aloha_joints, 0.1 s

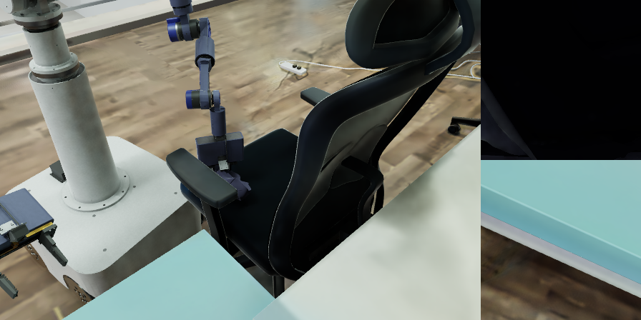R joints -85 69 106 -133 19 28 -10, 428 -425 813, 92 -1 -40, 11 -95 28, 82. L joints 37 86 -38 -73 -7 69 -11, 294 209 497, 9 -6 -99, -64 -77 -1, 43. Camera 906 -510 1353, -46 62 -64, 80 60 0
[0.639, 1.503, -0.655, -1.280, -0.122, 1.203, -0.191, 0.53, -1.478, 1.201, 1.857, -2.319, 0.337, 0.495, -0.172, 1.00]

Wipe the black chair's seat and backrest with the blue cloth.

[0.614, 1.515, -0.657, -1.259, -0.133, 1.200, -0.186, 0.36, -1.480, 1.204, 1.853, -2.317, 0.333, 0.490, -0.173, 1.00]
